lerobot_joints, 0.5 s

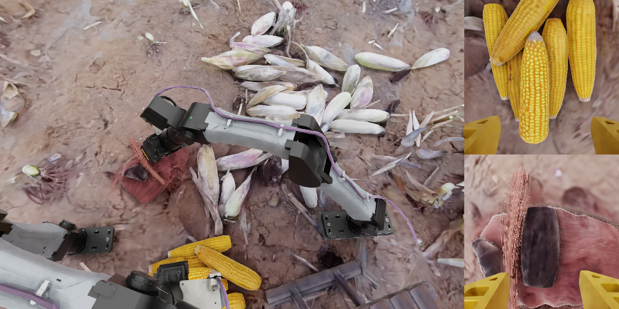R joints 65 144 129 -41 -6 32, 242 171 343, 14 56 -82, 60 -70 -38, 48. L joints -115 98 83 -67 -5 -30, -131 84 403, 2 -17 -99, -100 -9 -1, 63. Camera -81 -1 991, 41 -6 -91, -7 -100 4
{"right_j1.pos": 65.3, "right_j2.pos": 143.9, "right_j3.pos": 129.5, "right_j4.pos": -41.0, "right_j5.pos": -6.0, "right_j6.pos": 32.3, "right_grip.pos": 52, "left_j1.pos": -115.2, "left_j2.pos": 97.9, "left_j3.pos": 83.4, "left_j4.pos": -67.3, "left_j5.pos": -5.2, "left_j6.pos": -29.5, "left_grip.pos": 68}

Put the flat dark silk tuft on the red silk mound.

{"right_j1.pos": 54.6, "right_j2.pos": 128.8, "right_j3.pos": 107.3, "right_j4.pos": -33.6, "right_j5.pos": -17.9, "right_j6.pos": 7.0, "right_grip.pos": 59, "left_j1.pos": -115.2, "left_j2.pos": 97.9, "left_j3.pos": 83.4, "left_j4.pos": -67.3, "left_j5.pos": -5.2, "left_j6.pos": -29.5, "left_grip.pos": 68}
